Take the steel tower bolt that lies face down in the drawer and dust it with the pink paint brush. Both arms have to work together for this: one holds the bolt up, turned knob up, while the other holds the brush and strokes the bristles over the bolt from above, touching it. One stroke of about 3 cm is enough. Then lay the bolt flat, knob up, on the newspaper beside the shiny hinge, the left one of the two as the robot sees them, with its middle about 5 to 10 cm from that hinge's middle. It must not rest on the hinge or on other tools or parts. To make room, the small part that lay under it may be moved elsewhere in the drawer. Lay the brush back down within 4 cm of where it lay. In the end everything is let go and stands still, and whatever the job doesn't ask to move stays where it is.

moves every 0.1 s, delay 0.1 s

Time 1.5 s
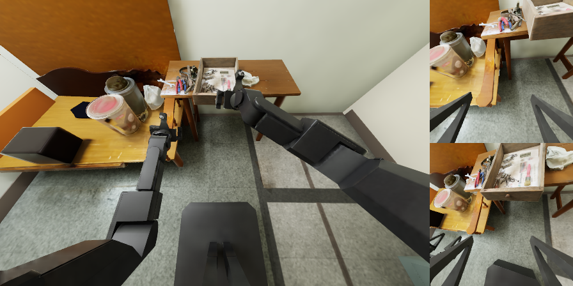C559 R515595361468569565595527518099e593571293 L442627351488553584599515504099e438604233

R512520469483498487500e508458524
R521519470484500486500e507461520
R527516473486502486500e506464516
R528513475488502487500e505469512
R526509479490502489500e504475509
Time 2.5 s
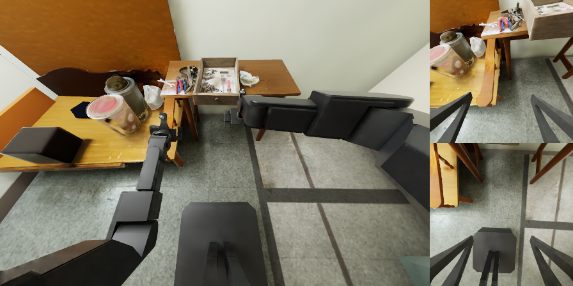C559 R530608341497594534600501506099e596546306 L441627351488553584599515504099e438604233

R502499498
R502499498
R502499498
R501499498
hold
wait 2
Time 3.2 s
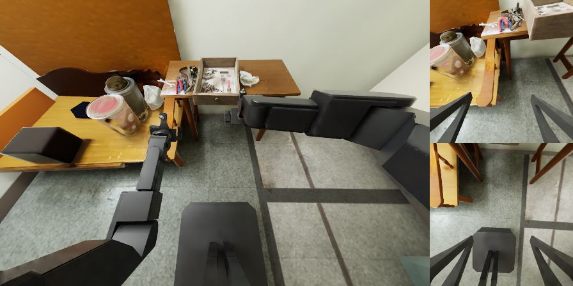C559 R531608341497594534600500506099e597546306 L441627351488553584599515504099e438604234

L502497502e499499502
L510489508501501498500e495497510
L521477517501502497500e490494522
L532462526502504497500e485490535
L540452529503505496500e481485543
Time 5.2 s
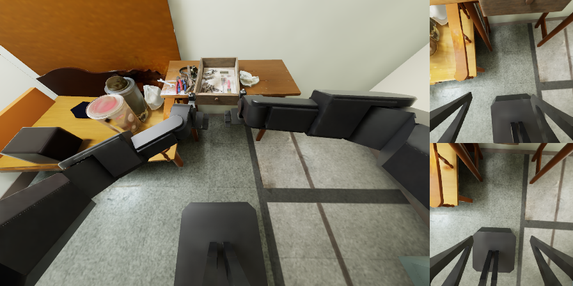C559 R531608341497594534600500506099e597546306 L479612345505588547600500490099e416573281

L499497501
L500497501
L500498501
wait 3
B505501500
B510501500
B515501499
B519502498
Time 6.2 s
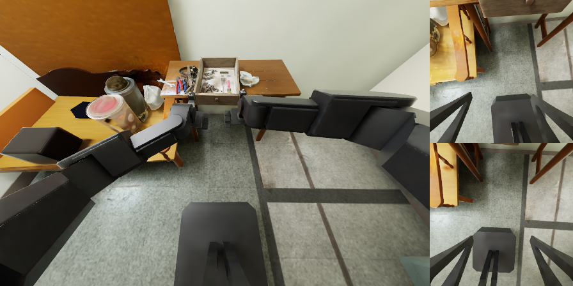C559 R531608341497594534600500506099e597546306 L479611346505588547599500490099e416572281

B520502498
B520503498
B520503498
B520503498
B520503498
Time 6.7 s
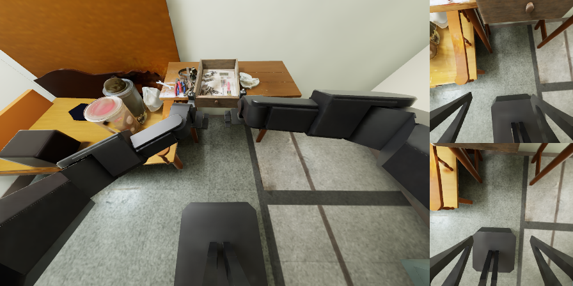C559 R525610339498594534600500506099e591548304 L473613344505588547599500490099e410574279

B520503498
B520503498
B520503498
B520503498
B520503498
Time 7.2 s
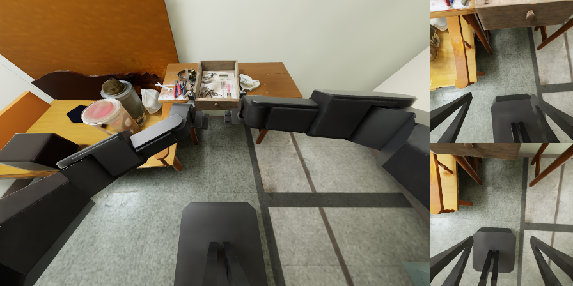C559 R528608344498594534600500505099e593547308 L476612349505588547599500489099e412573285

B521503498
B521503498
B521503497
B520503498
B520503498
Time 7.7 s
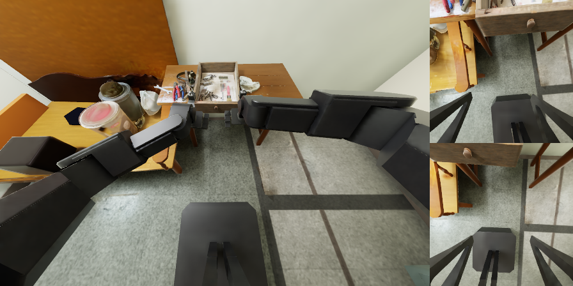C559 R525607340498594534600500504099e590545303 L473611345506588547599500487099e409572282

B520503498
B520503498
B520503498
B520503497
B520503497
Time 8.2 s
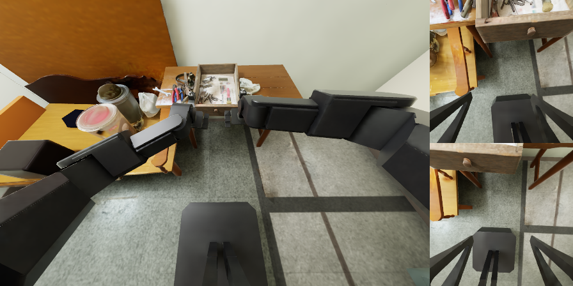C560 R528610340498594534600500505099e594548304 L476614345505588547599500489099e413575282

B520503498
B520503498
B520503498
B520503498
B520503498
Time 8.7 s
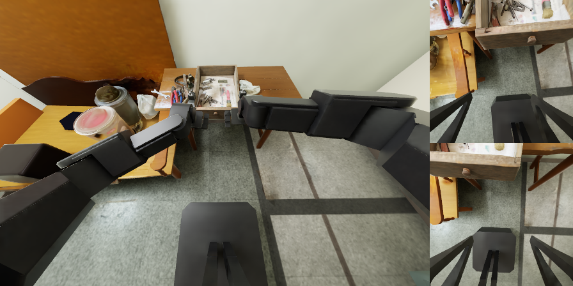C560 R526611342498594534600500506099e592549307 L474614347505588547599500489099e411575283

B521503498
B521503498
B521503498
B520503498
B520503498
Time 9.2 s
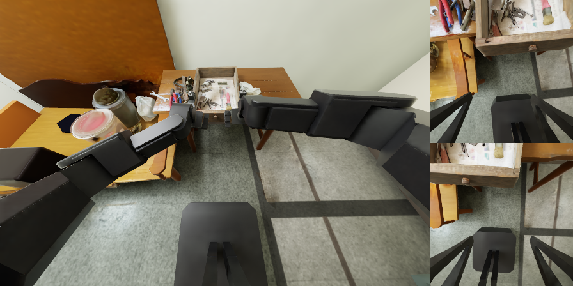C559 R527609340498594534600500506099e593547304 L475613345505588547599500489099e412574281

B520503498
B520503498
B520503498
B520503498
B520503498
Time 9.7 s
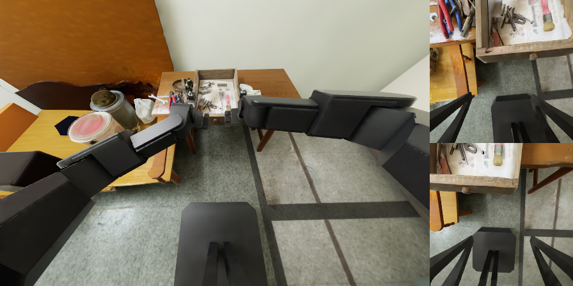C559 R528611338498594534600500504099e593549302 L476614344506588547599500487099e412575281

B520503497
B520503497
B520503498
B520503498
B520503498
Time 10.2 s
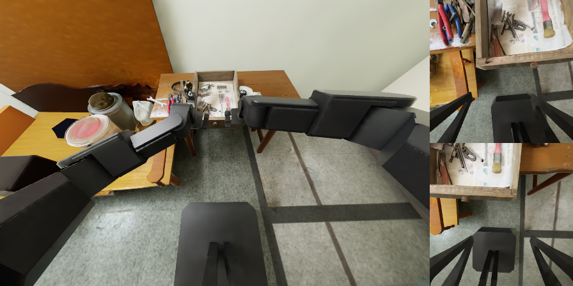C560 R526609339498594534600500504099e591547303 L474612344506588547599500488099e410573281

B520503498
B521503498
B521503498
B521503498
B520503498
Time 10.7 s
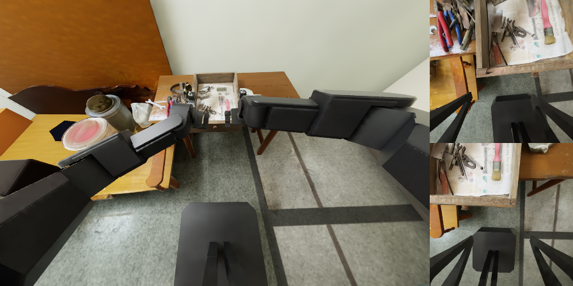C559 R529608340498594534600500505099e595547304 L477612346506588547599500488099e413573282

B520503498
B520503498
B520503498
B520503498
B520503497
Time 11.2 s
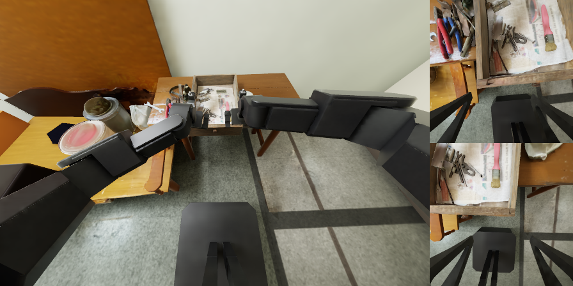C559 R529611340497594534600500507099e595549306 L477614344505588547600500490099e414575280

B520503498
B520503498
B520503498
B520503498
B520503498
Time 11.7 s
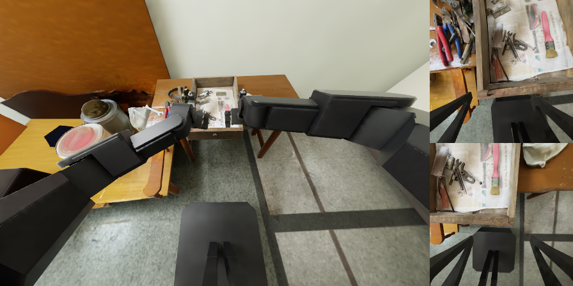C559 R527608340498594534600500505099e592546304 L475612345505588547599500489099e411573281

B520503498
B520503497
B520503497
B520503498
B520503498
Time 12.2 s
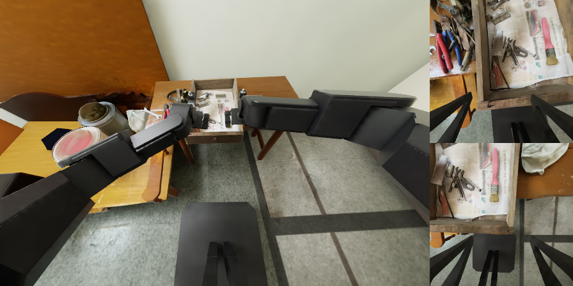C560 R527610339498594534600500506099e593548303 L475613343505588547599500489099e412574279

B520503498
B520503498
B521503498
B521503498
B521503498
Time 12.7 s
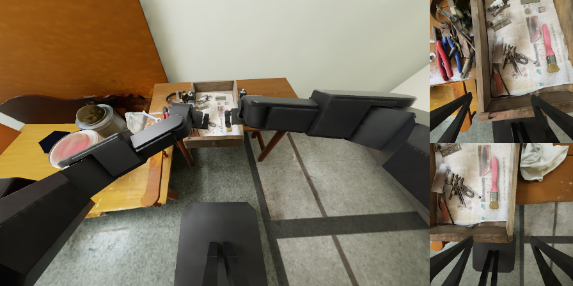C559 R527608340498594534600500505099e592546305 L475611345505588547599500489099e411572282

B520503498
B520503498
B520503498
B520503498
B520503498
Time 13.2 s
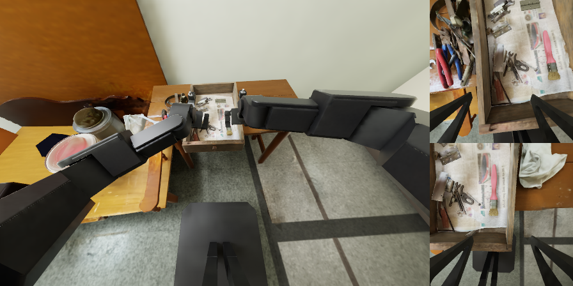C559 R528609340498594534600500504099e593547303 L476613345506588547599500487099e411573283

B520503497
B520503498
B520503498
B520503498
B520503498
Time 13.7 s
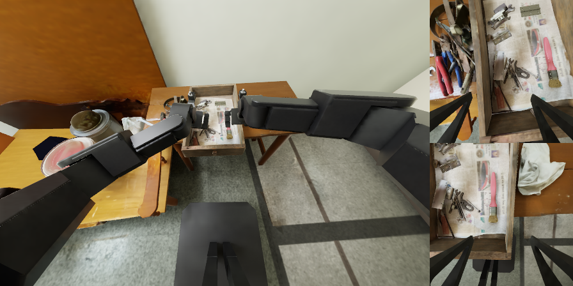C560 R528610339498594534600500506099e593548304 L476613344505588547599500489099e413574280

B520503498
B520503498
B520503497
B520503497
B520503498
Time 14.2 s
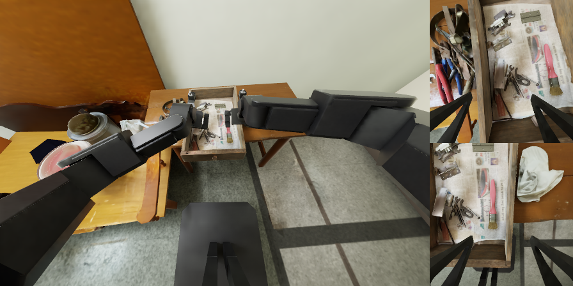C559 R527609342498594534600500506099e593547306 L475612346505588547599500489099e412573282

B520503498
B520503498
B520503498
B520503498
B521503498
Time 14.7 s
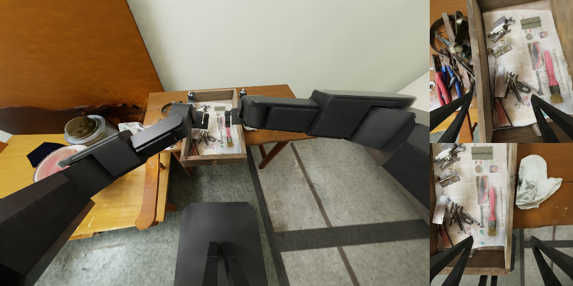C559 R527615339498594534600500505099e593553303 L476618344505588547599500488099e412579281

B521503497
B516503498
B511502499
B506502499
hold
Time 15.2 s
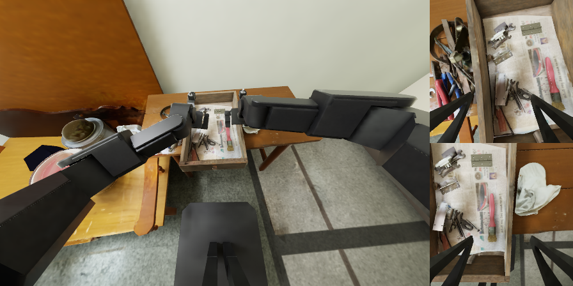C559 R525609342498594534600500505099e590547306 L473612348506588547599500488099e409573284

hold
hold
hold
L501505501499500502482
L502511502498501504482
L501516504498501505471
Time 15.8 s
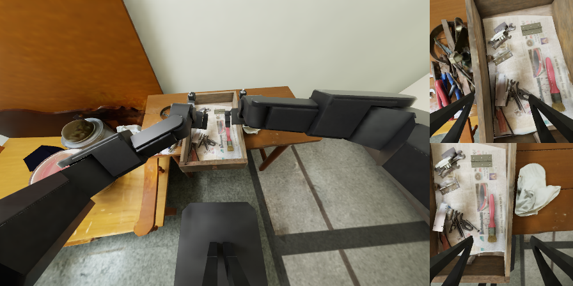C559 R525609342498594534600500505099e590547306 L473614347505589546599501488086e409573285

L503515506499500506482
L503516507498500507479
L504518507498501507490e513494515
L502520508498501508491e514494514
L501520508498501508500
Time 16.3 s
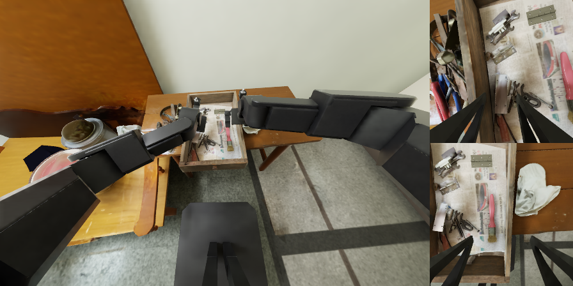C559 R525609342498594534600500505099e590547306 L473622349496590543599510486051e414573288

L501517508499500506500
L500514506499500505500
L499510506499500504500
L500507507500500504500
L501506506500501503500
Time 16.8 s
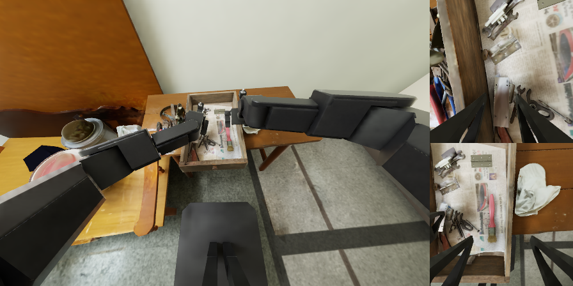C559 R525609342498594534600500505099e590547306 L473630351489591539597518486049e418573291

L501506506500501503500
L500507505e507495507
L501506505500500503500e507495508
L501502505500501503500
L502501503
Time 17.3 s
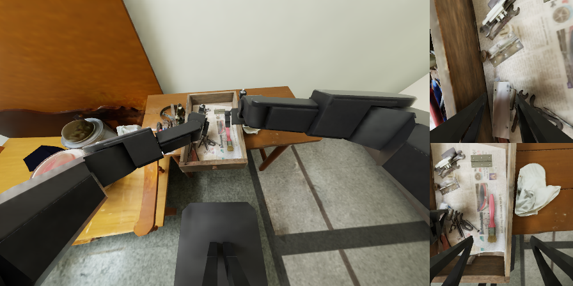C559 R525609342498594534600500505099e590547306 L473633352486591539596522485049e421572292

L502500502
L501499502
L501499502
L501499502
L501499502
L502499502
L501499501
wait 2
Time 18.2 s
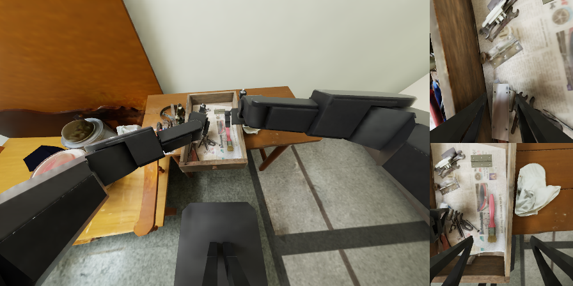C559 R525609342498594534600500505099e590547306 L473633353485591539596522484049e422572293

hold
L500502502
L499505504501499500500
L498507505
L499506502500498499500
L499508500
L499508501
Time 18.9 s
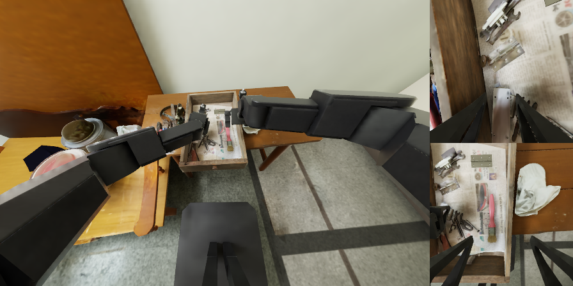C559 R525609342498594534600500505099e590547306 L473634355485590541596523485049e422572293

L499510501
L498509499
L499510498
L499511498
L499512498
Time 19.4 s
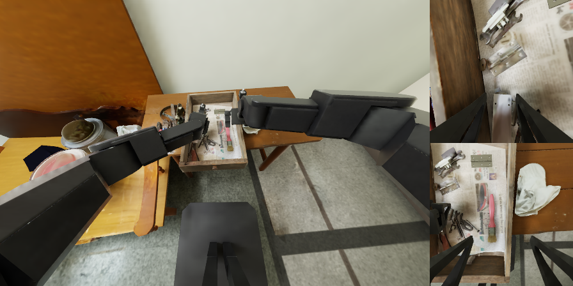C559 R525609342498594534600500505099e590547306 L473636357485590542596523485049e423573293

L499509497
L499507496
L500505496
L500505496
L500505496
L500505496
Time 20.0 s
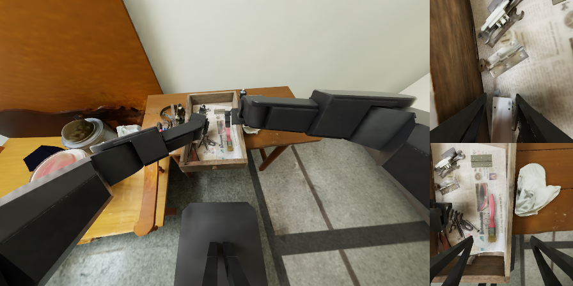C559 R525609342498594534600500505099e590547306 L472638358485590541596523486049e424573293

L500504497
L500502498
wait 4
L501500500
L502500500
hold
hold
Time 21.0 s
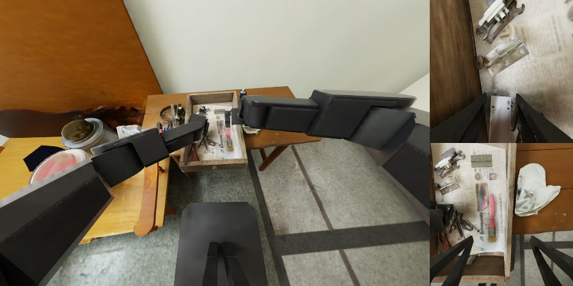C559 R525609342498594534600500505099e590547306 L473639357485590540596522486049e424574293

L500500500500500500460
L500500500500500500460
L500500500500500500465
L500500500500500500470
L500500500500500500470
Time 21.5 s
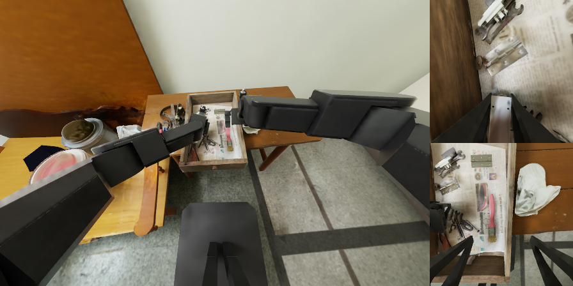C559 R525609342498594534600500505099e590547306 L473639357485590540596522486031e424574293

L500500500500500500470
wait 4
R499503501499500500492 L501490500501499499490
R498505501498500499492 L503481499
R496507501497500499488 L506472500505500494490
R495508501497500500493 L507467502509500491490
R492508501497500500488 L503466500511498488490
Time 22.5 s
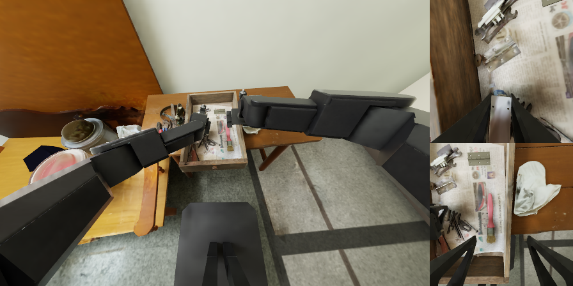C559 R525610343499595532600500504086e590547306 L475634355489590542598518488031e423575292

R493508500497500500492 L504470496512497485490
R492508500497500500488 L507470492512498482490
R493509499497500500493 L507467492513498481490
R493509500497500500488 L506460493516498479490
R492510498496500500492 L507457491517499477490
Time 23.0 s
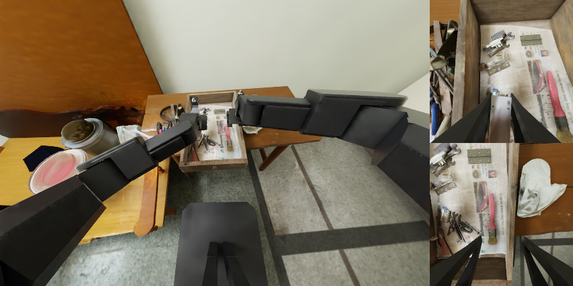C559 R523612344499596529600500504067e587548307 L477620354509579560600492495031e414580281

R492510498496500500488 L506454488518501476490
R492510497496499500493 L506451487519501475490
R493511497496499500489 L504449487520502475490
R494512497497500500492 L505450486520504475490
R493512497496500500489 L502451486519505475490
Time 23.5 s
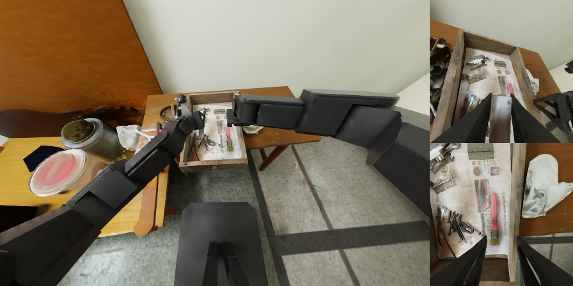C559 R521615345499597525600500504048e585548308 L482600348540546579586452484031e409590261

R492512496496500500494 L500452486518505476490
R493511498497500500495 L500453486518506477490
R493511497496499500500 L501454486517508477490
R494512496496500500500 L500458486515510477490
R494512498497500499500 L498462488514510477490
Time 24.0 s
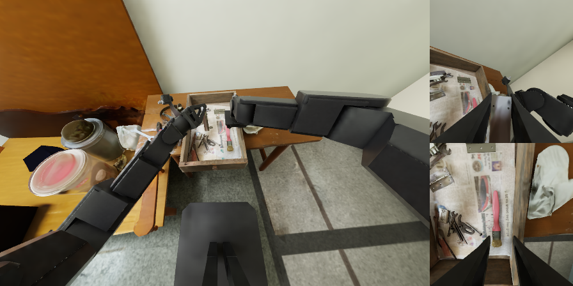C559 R519618345499598521600500504039e582550308 L487577340562496578552428454031e407594246

R493513497496500500500 L496469492511509477490
R493513496496500500500 L498472492508510476490
R495513496496500500500 L500474493507509474490
R495513497496500500500 L501475493506509473490
R495512497496500499500 L499480496504507472490
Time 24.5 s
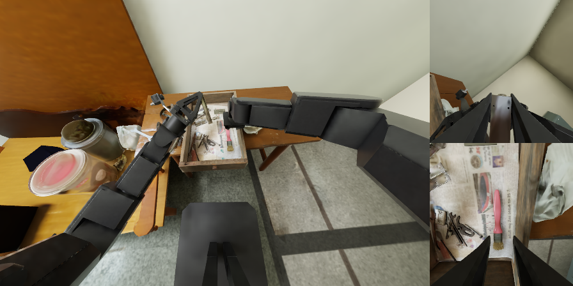C559 R518621346499598518600500504039e580551309 L486559333564452560505424435031e411597244

R494512496497500500500 L498483496503506472490
R494512496497499500500 L499487496502505471490
R495513496496499500500 L500489496502504472490
R496511497497500500500 L501493496501502472490
R496511496 L502495495500501472490
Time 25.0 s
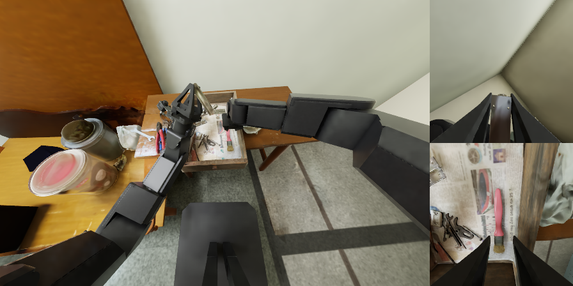C559 R517625346500599514600500504039e577552309 L483551331534422552462438432031e426603245

R495512495497500500500 L502498496500500474490
R495512496497500500500 L502500496500499477490
R495510497 L501501497500499480490
R496510496497500500500 L502501496500499483490
R497511495497499500500 L503501497500498484490
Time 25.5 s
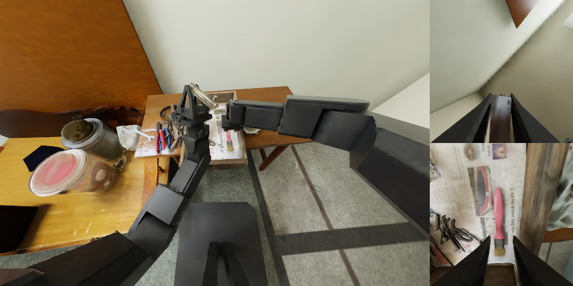C559 R517628346500599513600500503039e576553309 L481550329496414552441460430031e445607245

R496511496 L502500497501498484490
R496509495 L503500499500499490490e508499508
R496507494 L504499500e495498508
R496505495 L505496499502502503490
R496505495 L501494500503501502490
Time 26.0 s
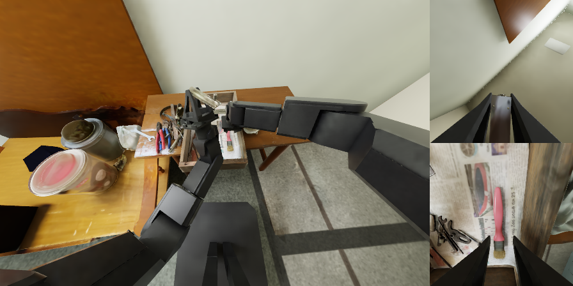C559 R517629346500599511600499504039e575554308 L481552328479418553436470429031e453608245

R496505495 L502493499503501502490
R496505495 L501495500
R497504496 L501498500
R498502498
hold
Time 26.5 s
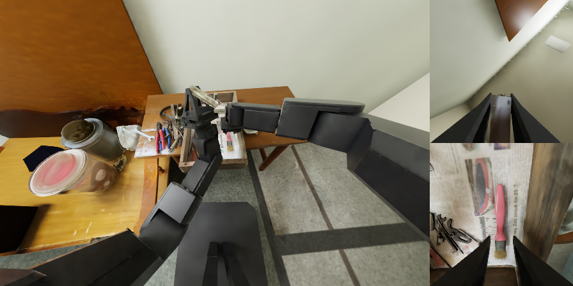C559 R516631345500599510600500504039e575555308 L481551328480417552436471429031e452607246

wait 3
R499507500499500500500
R498514501
R499512500
R500511500
R500509502
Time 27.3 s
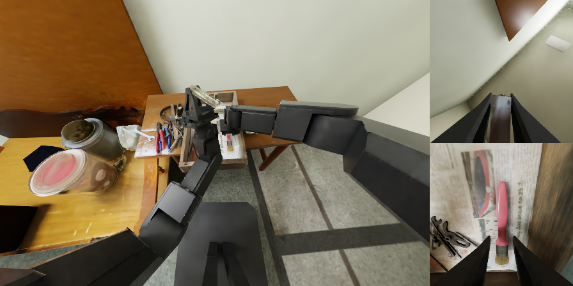C559 R515635345500600509600500505039e573557308 L481550328480417552436471429031e452607247

R501508502
R500508500
R500507502
R501506502
R500506501500500500495
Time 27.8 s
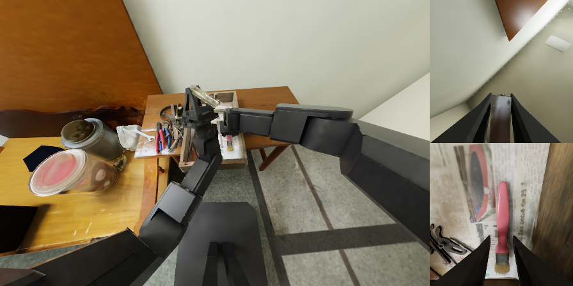C559 R515639346500600509600500505039e571559307 L481550328480417552436471429031e452607247

R501507502500500500495
R501506502
R501503501
hold
R500500501500500500465
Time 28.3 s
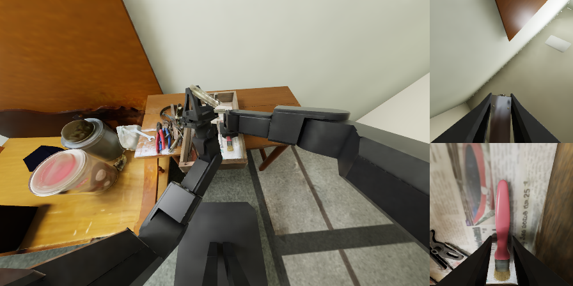C559 R515641346500600509600500505034e570560307 L481550328480417552436471429031e452607247

R500500501500500500465
R502500502501501500480
R502500501500501500484
R501500500500500500484
R502500501500500500484
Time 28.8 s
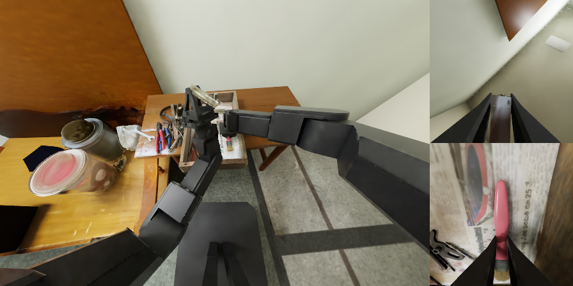C559 R515641346500600509600500505017e571559307 L481550328480417552436471429031e452607247

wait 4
R498478501503496502490
R495455502506491505490
R493437504509488507490
R493430510511488506490
R489432505509488506490
R487435501507489506490
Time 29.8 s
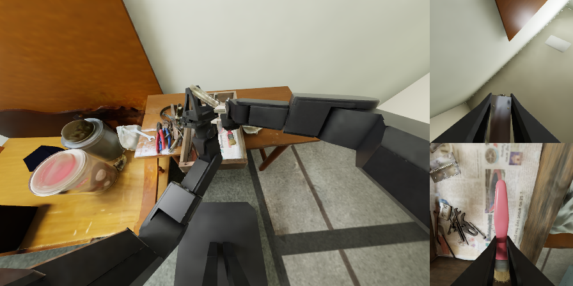C559 R513622346492598515598506518017e580550309 L481550328480417552436471429031e452607247

R489434503508490506490
R490433504508491506490
R490434502507491505490
R489434501507491505490
R487435500507491505490
